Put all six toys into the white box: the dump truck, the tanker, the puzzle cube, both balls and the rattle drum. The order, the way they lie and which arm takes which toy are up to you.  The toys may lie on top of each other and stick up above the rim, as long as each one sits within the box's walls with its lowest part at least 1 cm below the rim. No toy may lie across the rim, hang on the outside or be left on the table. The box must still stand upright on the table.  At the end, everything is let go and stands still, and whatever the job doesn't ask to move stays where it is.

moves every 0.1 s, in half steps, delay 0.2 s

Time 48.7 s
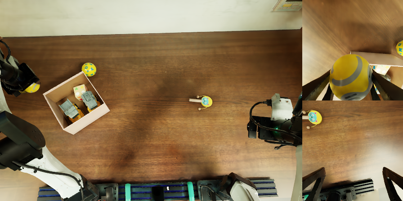C569 R596652285513596527599490488095 L390660325496599517573491568048

L574486501503508486490
L569494499499508487490
L564500499495506486490
L564502499495506486490
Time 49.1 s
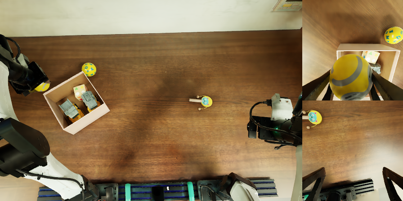C569 R596652285513596527599490488095 L401657325501598519576487563048

L557500501496506487490
L544506502494504489490
L538510502494504489490
L532514505493504487490
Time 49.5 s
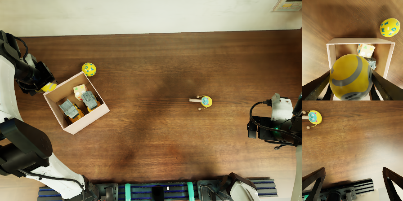C569 R596652285513596527599490488095 L407657325506598516578485561048

L531520506492506489490
L530524510492506489490
L527528513492506489490
L524528513492506489490
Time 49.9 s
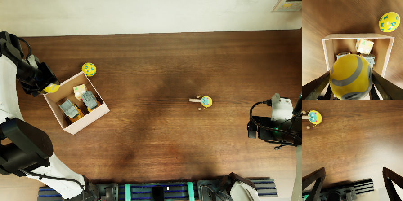C569 R596652285513596527599490488095 L410657324509599514578484561048

L520522514493504490490
L518516516496504493490
L515514516499504493490
L515514516497504494490
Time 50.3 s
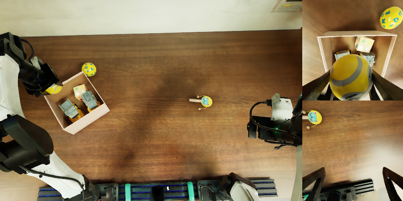C569 R596652285513596527599490488095 L411659323512599511578484561048

L514514514497504494490
L513512513497504494490
L508506506
L504500504
